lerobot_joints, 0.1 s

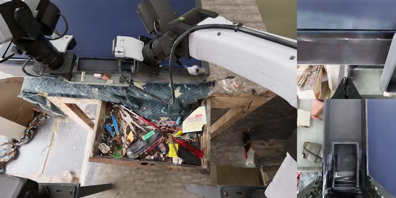R joints 39 116 97 -38 -15 -50, 375 47 128, 25 52 -81, 96 -3 28, 47. L joints -8 101 81 -62 0 -6, 349 261 104, 13 -1 -99, -6 -100 1, 1. Camera 53 2 552, 43 0 -90, 1 -100 0
{"right_j1.pos": 38.7, "right_j2.pos": 115.9, "right_j3.pos": 96.6, "right_j4.pos": -37.6, "right_j5.pos": -14.7, "right_j6.pos": -50.1, "right_grip.pos": 50, "left_j1.pos": -8.2, "left_j2.pos": 100.9, "left_j3.pos": 80.5, "left_j4.pos": -61.7, "left_j5.pos": -0.2, "left_j6.pos": -5.6, "left_grip.pos": 2}

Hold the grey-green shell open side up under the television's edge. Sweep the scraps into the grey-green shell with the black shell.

{"right_j1.pos": 39.1, "right_j2.pos": 114.6, "right_j3.pos": 95.1, "right_j4.pos": -36.3, "right_j5.pos": -14.8, "right_j6.pos": -49.5, "right_grip.pos": 3, "left_j1.pos": -8.8, "left_j2.pos": 100.8, "left_j3.pos": 80.7, "left_j4.pos": -60.8, "left_j5.pos": -0.5, "left_j6.pos": -6.3, "left_grip.pos": 0}
